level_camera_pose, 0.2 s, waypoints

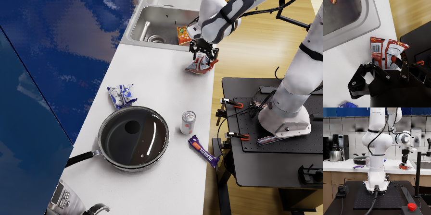R 202 857 929, 0 100 -1, 86 -1 -51, 77. Camera 898, 0 80 60, 100 0 0
R550714482500600499586499449077

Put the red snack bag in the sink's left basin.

R551714482500600500586500449077
